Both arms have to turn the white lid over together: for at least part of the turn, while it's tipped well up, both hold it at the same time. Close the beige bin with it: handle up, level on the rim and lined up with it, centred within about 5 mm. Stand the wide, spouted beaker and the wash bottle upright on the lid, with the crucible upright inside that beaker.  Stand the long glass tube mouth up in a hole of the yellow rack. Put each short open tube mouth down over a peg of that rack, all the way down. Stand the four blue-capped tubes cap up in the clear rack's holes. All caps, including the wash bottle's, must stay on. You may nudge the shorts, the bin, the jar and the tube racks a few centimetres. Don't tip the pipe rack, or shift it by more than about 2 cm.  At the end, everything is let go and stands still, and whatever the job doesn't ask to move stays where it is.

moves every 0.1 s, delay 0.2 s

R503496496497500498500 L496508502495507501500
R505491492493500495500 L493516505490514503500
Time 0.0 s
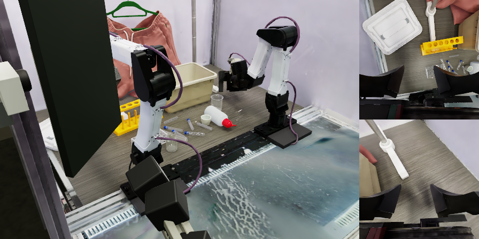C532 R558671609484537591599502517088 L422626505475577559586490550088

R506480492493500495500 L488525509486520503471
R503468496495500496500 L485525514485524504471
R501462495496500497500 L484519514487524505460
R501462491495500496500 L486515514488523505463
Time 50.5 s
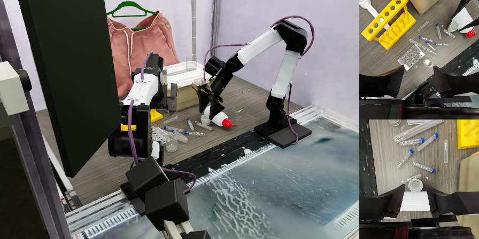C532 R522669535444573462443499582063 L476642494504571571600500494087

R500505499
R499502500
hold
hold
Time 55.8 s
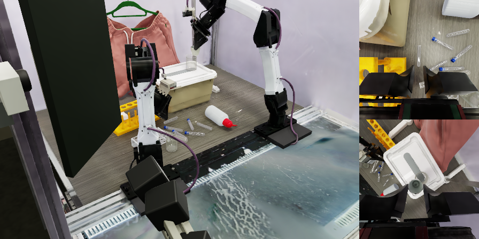C532 R511613595432573498499501600045 L480671538555566551566503425027

R503493512501505501500 L504497503500504497500
R503492509501505501500 L504496502499504497500
R504491507502504501500 L504495501499503497500
R504491506502504501500 L504496500499503497500
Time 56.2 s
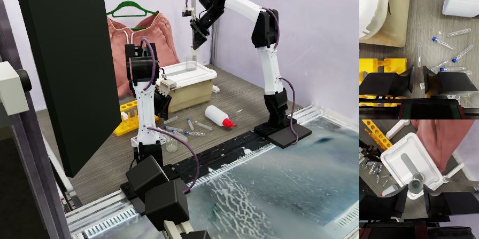C532 R510613597432574499500501600045 L480672539556566550565503424027

R504491506502504501500 L504497499499503497500
R503491506502503501500 L504498499499502497500
R503490505502503501500 L502498499
R502492504
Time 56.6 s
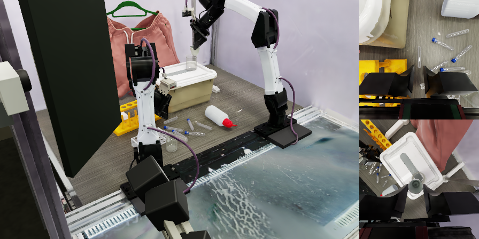C532 R511613598433574500502501600045 L481671539557566549564503423027

R502497501
R502501499
R501501498
R501501498
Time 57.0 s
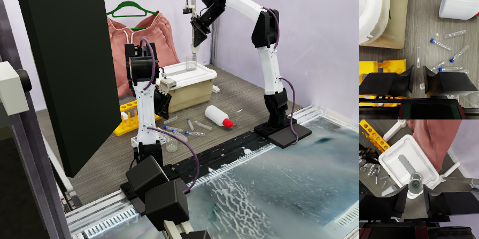C532 R511611599432573504504499600045 L481671538559565548563501422027

R501501498
R501501498
R501501498
hold
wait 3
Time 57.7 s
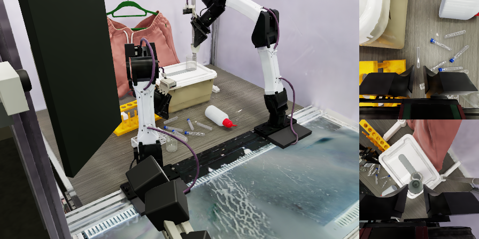C532 R511611599432573503504499600045 L481671538559565548563501422027

hold
R495502501 L500504504501500500500
R489504503500500501500 L501508507502500500500
R484506504 L502514507
R481509506501500502500 L503517506
R481511507502500502500 L503516503
R483511506503499503500 L503515499
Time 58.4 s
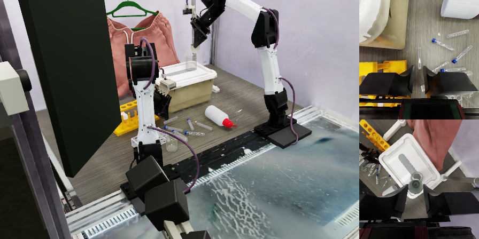C532 R511612600433574503505501600045 L481673540559564549563502422027

R487515504503499502500 L504516495499501500500
R490516503502499502500 L505518492497501500500
R491512502503499503500 L505517490496501499500
R492504501504499504500 L505514490496501499500
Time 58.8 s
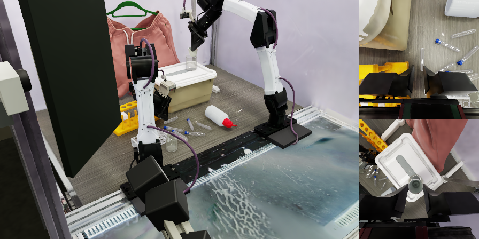C532 R509617601433574502505502600045 L480675542559563550563504422027

R492498501505499504500 L504513490496500500500
R493494499505499504500 L504513490496501500500
R495495497504499504500 L504513489496501500500
R496498496503499503500 L504513489496500500500
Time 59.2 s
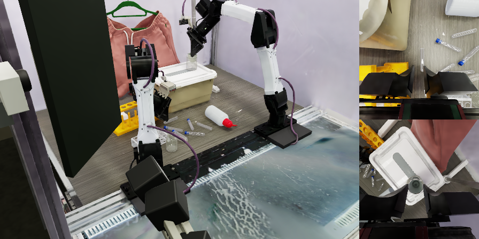C532 R508623601434575502505502600045 L481676542559563550563504422027

R497500495502499502500 L504513490496500500500
R497500495 L502513490496500500500
R497500495 L500512490495499501500
R497500495 L499512491495499501500
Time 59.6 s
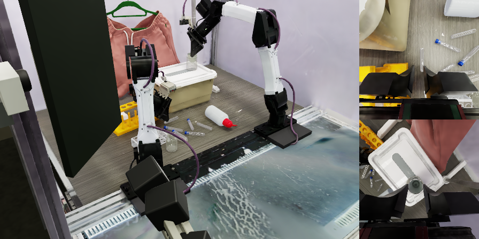C532 R508623602432574503505500600045 L481676542560562551562504422027

R497500495 L498511492495498502500
R497500495 L499505496497499501500
R500500500500500500500 L500500500500500500500
hold
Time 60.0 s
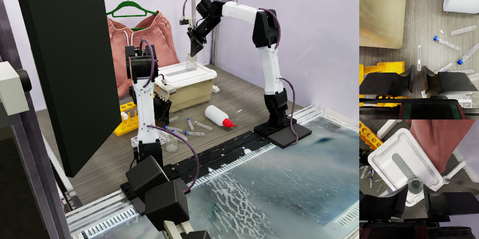C532 R508623602432574503505500600045 L481679540560563549562501422026

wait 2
R499500499
R499500498
R498500497 L499499500500500500494
R498500496 L499499500500500500494
R498500496 L499499500500500500487
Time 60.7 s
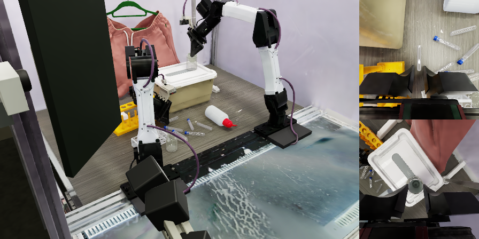C532 R508623602432573504505500600045 L482679540560563549562501422026

R498500496 L498499502501500501488
R498500496 L498499502501499501489
R498500496 L498499502501499501493
R498500497 L498499502501499501494
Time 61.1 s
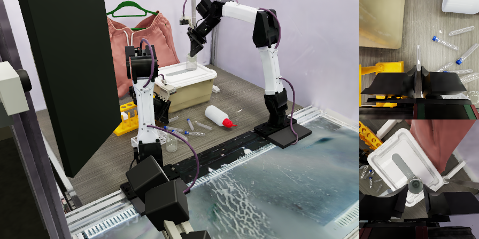C532 R508623601432574504506500600045 L482679540561563548562500421012

L498500502501499501495
L498499502501499501504
L498499502
L498499502
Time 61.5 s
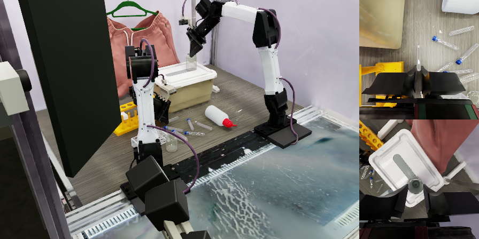C532 R507623601432574503505500600045 L482679540561563548562500421012

L499499501
hold
hold
hold
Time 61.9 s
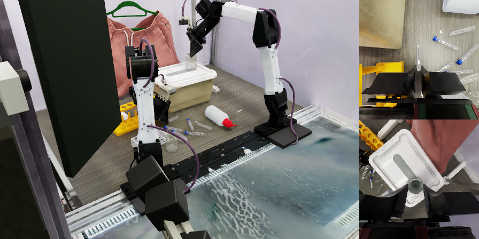C532 R507623601432574503505500600045 L482679540561563549562501422012

hold
R501500500500500500514 L499492496498501500490
R501500500500500500505 L499486492497501500490
L497477493
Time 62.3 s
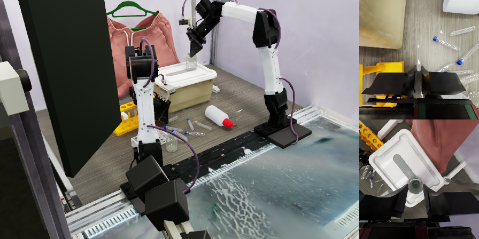C532 R507623601432574503505500600046 L482679540561563549562501422012

R500499500500500500495 L497468495499501500490
R500485500 L498466498500502501490
R500473500 L499464504502503502490
R506475496498508498500 L494465503502507509490
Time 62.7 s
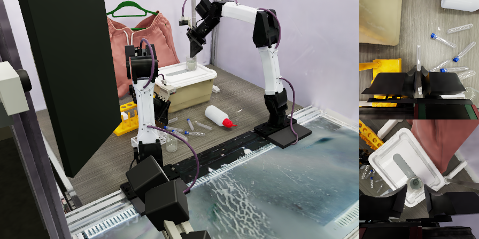C532 R507624600433574503505501600050 L481678536559567545563496422012

R510488493495516494500 L490467499502511515490
R516510484490520489500 L488463499501515520490
R519513479490522488500 L489459501501517522490
R519507478492521490493 L491456504502518523490
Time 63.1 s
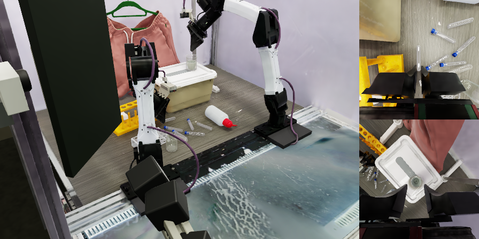C532 R508616599433574507512501599050 L478675535553574541561500420012

R519502479494522491493 L491456503502518523490
R517502481495522492486 L489459499500518524490
R516507481494522492486 L488459499500517524490
R516511480494521491486 L489460501501517524490
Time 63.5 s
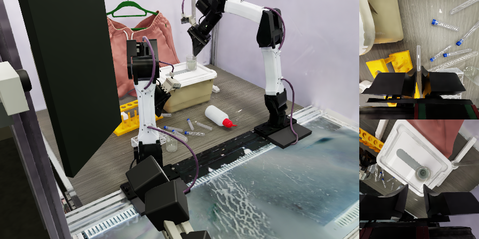C532 R514619591444582512533508594041 L473667537537588531545513411012

R516512481493521491487 L489463501500517524490
R515512481494521491491 L490465501500516524490
R515513481494522491495 L490466503500516524490
R516514480494522491500 L491469503499515524490
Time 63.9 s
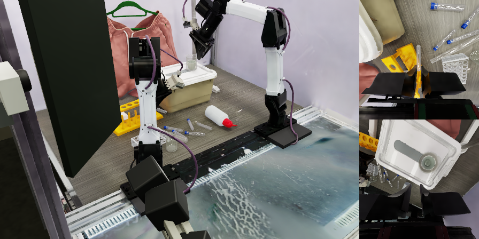C532 R517622584453587515548511587024 L470660537520594526529520406012

R516515480494522491500 L491472503498515524490
R516516480494522491500 L491475504498515524490
R516517479494521491500 L492476505498515524490
R516518478494521491500 L492476505498514524490
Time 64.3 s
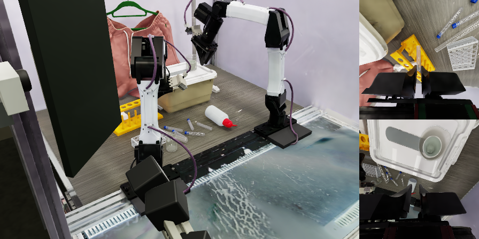C532 R521627576465592516566512574022 L467653538497597523508523403012

R517519478494521491500 L494475507499514524490
R517519478494521491500 L494475508499514524490
R517519477495521491500 L494476507499515524490
R518519477495521491500 L494476508499515524490
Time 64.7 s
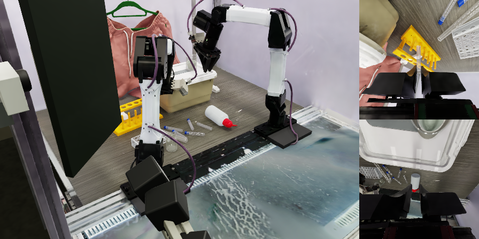C532 R526633568475596514579511561022 L465650539476595522490520402012

R518519476495520491500 L494477508499514524490
R514513485497515493500 L495481506499511518490
R513511487497513493500 L495485505498510517490
R512510489498512493500 L495488505498509515490
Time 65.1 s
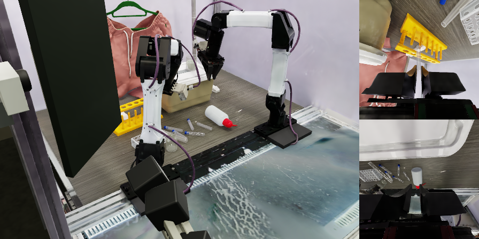C532 R530639560485598511588509546022 L464646541459588524474514405012

R514512488497511493500 L496490505498509515490
R513509490498509494500 L499493504499508511490
R512507492499508494500 L500495503499507509490
R510506494499506494500 L500496503499505507490
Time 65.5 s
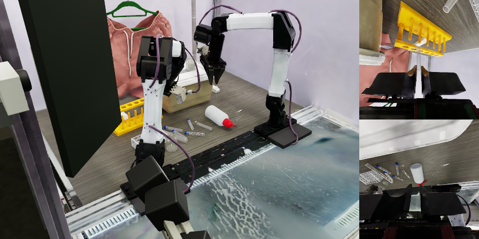C532 R532642557489599509592507538022 L462644541449582526466509406012

R510506494499505494500 L501496502500505506490
R511507494499505494500 L502496502500505505490
R511508494499505494500 L502498501499505505490
R511507493499504494500 L502496502499505504490
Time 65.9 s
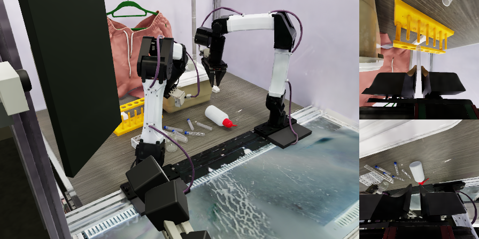C532 R533643555491599507595506532022 L461645541444579526462504408012

R509505495500503494500 L502494503500504503490
R508503497500502495500 L502494502500503502490
R507502499501501496500 L503494502
R508502501501501496500 L503494501
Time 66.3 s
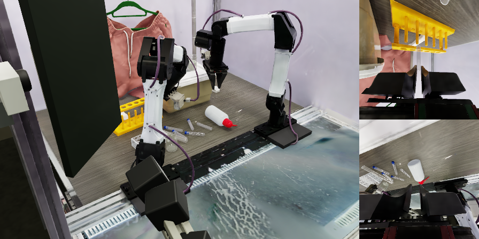C532 R534645553493600506596505529022 L461646541442577527459501409012

R508502501501500496500 L503495501
R507501501501500496500 L503495501
R506501501501500496500 L502495501
R505501501501500497500 L501495501
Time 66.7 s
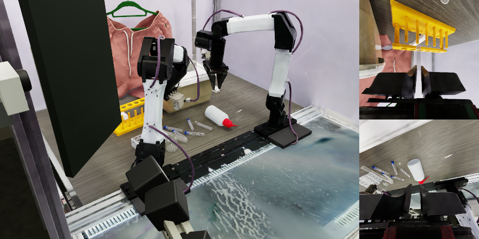C532 R535645553494600506596504528022 L461646542442576527458501409012

R503501501 L500495501
L500495501
L500495501
L500495501
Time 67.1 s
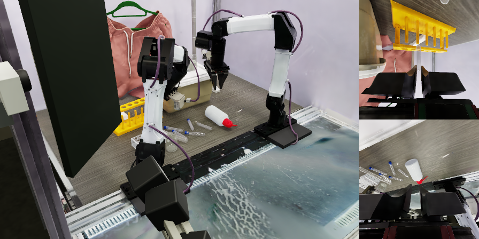C532 R536645553497600507596501528022 L462646542442576528457500409012

L500495501
L500496501
L500497500
hold
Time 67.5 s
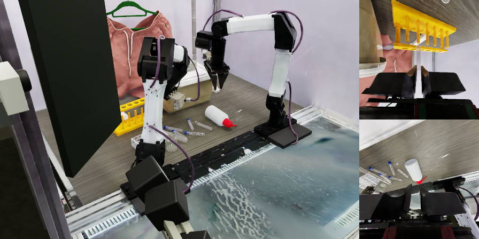C532 R536645553497600507596501528022 L462645542442576528457501410012

hold
hold
hold
hold
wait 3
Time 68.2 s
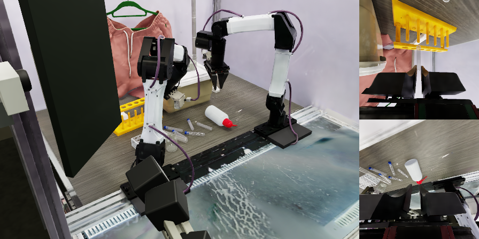C532 R536645553497600507596501528022 L462645542442576528457501410012

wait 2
L500504502
L499506504
L499508504
L499510504
L500512503
L500514503
L501516502500500500490
L500519502
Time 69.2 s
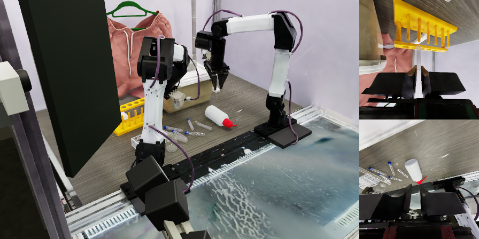C532 R536645553497600507596500528022 L462644543442576529457503410012

L500528502
L499536502499500500490
L500541501
L500543501
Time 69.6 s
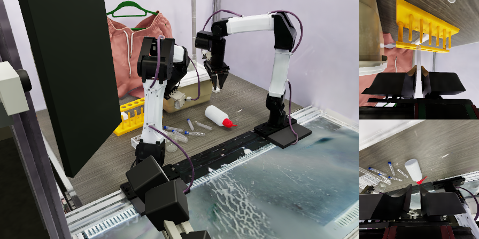C532 R536645553497600507596500528022 L462646543443576531458505410012

L500541501497500501490
L500533501497500501490
L499530499496500501490
L499528498496500501490
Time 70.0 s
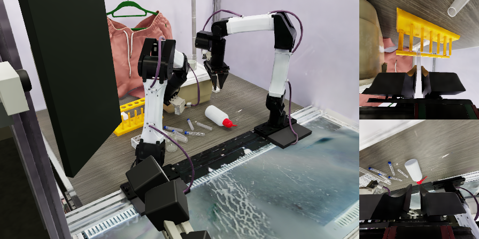C532 R536645553497600507596500528022 L462652544443576532458506410012

L498529496495500501490
L498531495495500501490
L498531495495500501490
L498531495495500501490
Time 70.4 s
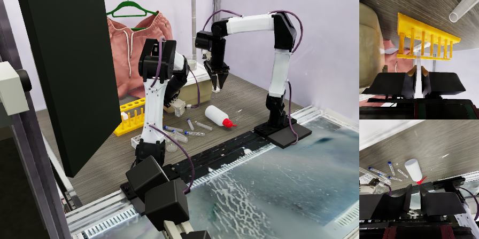C532 R536645553497600507596500528022 L462655544443576532458506410012

L499528496495500501490
L499525496495500501490
L499523496495500501490
L498521495495500501490
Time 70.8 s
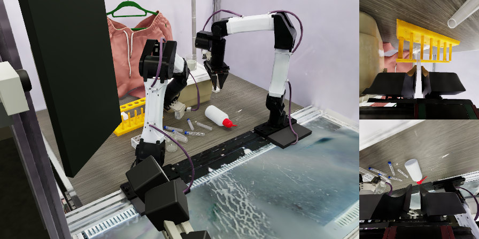C532 R536645553497600507596500528022 L462657544443576531458505410012

L498521495495500501490
L498521495495500501490
L498519496496500501490
L499512497497500501490
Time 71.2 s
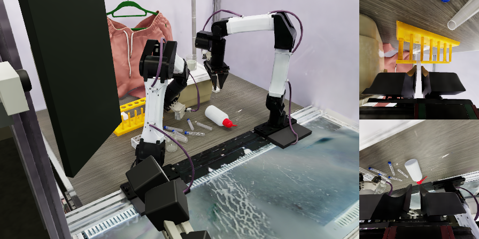C532 R536645553497600507596500528022 L462659544443576531457504410012

L501507498
L501507498
L501507497498501498490
L501507497498501498490
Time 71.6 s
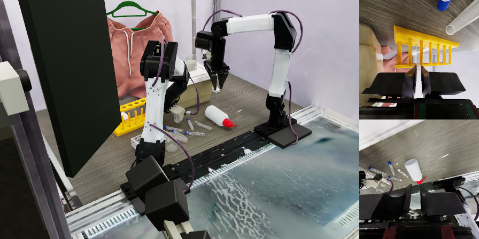C532 R536645553497600507596501528022 L462661543441575530458503409012

L502506497497501498490
L503506497497501497490
L503506497497500497490
L503505498498500497490
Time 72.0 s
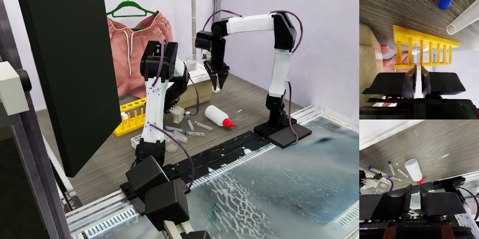C532 R536645553497600507596501528022 L461661544440574530458503409012

L503505498498500497490
L502505498498500497490
L503505498498500497490
L502505498498500497490
L502505498498500497490
L502505498498500497490
L502505498498500497490
L503501497497500498490
L503497496496500498490
L507495497496500498490
L512493499496500499490
L510483500
L506473499499499501490
L504463500
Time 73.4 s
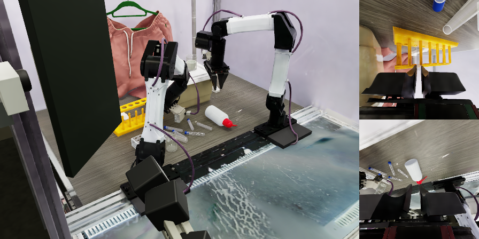C532 R536645553497600507596501528022 L463661543442577526458499409012

L501453503504500503490
L499443507507499504490
L497435511511499505490
L496439512513499506490
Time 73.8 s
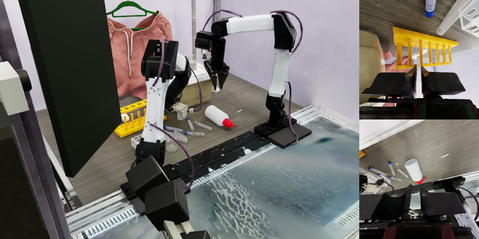C532 R536645553497600507596501528022 L465660541446582520457494410012

L495447511514499507490
L493455505513499508490
L493457503514499508490
L492457502514499507490
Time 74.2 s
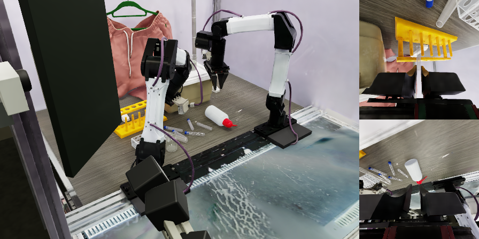C532 R536645553497600507596501528022 L466655542448583519457494410012

L492458499514499507490
L491461499514498508490
L491463498513498508490
L492464501513498508490
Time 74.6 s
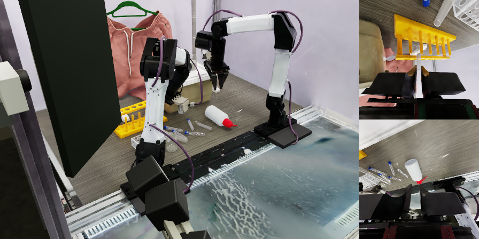C532 R536645553497600507596501528022 L466653540448583520456495410012

L492464504513499508490
L492463506513499508490
L492463506513499508490
L492463507514499508490
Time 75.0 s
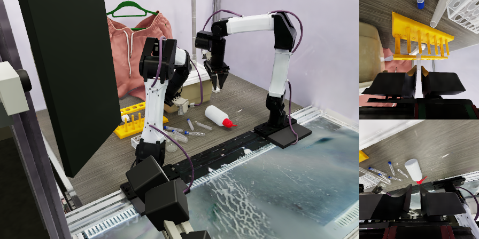C532 R536645553497600507596501528022 L466654538448583520456494410012

L492463507514499508490
L492465507513499508490
L492472507511498508490
L491483506507498508490
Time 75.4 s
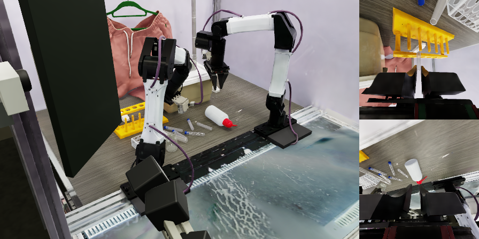C532 R536645553497600507596501528022 L466650538448582523456497410012

L492491505504498507490
L494494504502499506490
L496496503501499504490
L498499502
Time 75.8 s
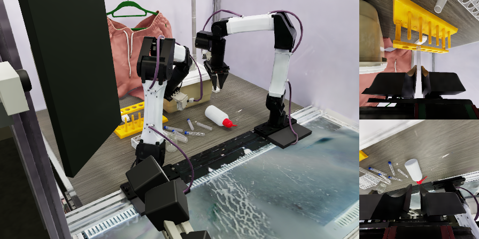C532 R536645553497600507596501528022 L464645539444578528457502410012

L500500502
L501502502
L501502502
L501503501
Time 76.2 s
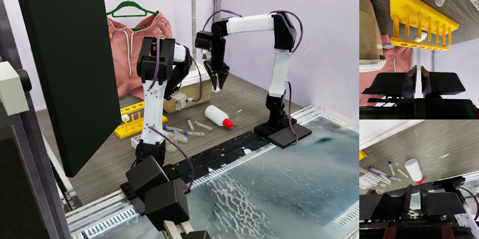C532 R536645553497600507596501528022 L463644539442576529458501409012

L501503500
L501503500
hold
hold
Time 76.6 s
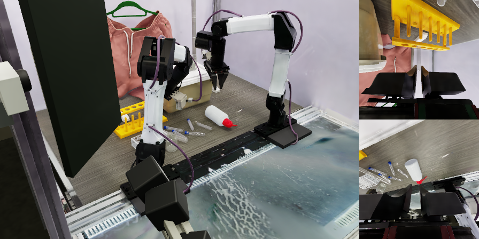C532 R536645553497600507596501528022 L464644540441576528458501409012

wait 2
L503501496
L506502493
L507502491500499499490
L506502491
L505503490
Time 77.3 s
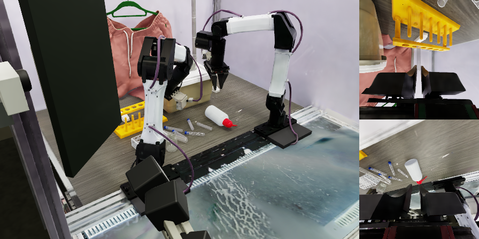C532 R536645553497600507596501528022 L464644540442576529458502409012

L505503489
L506504488
L505504488498501500490
L502504490
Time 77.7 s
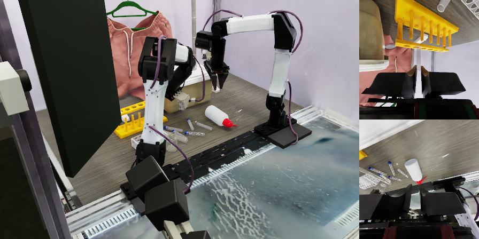C532 R536645553497600507596501528022 L467644539442576529458503409012

L499504490
L498502491
L498502491
L498502491
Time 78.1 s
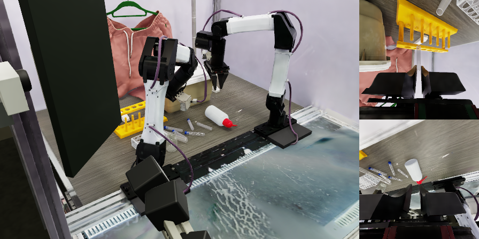C532 R536645553497600507596501528022 L468645538442576530458503409012

L499501493
L500497496
L501496498
L500497498
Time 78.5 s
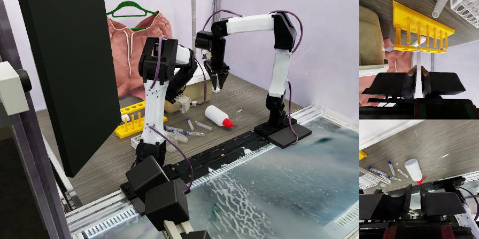C532 R536645553497600507596501528022 L467646537442576528458500409012

L500499499
hold
hold
hold
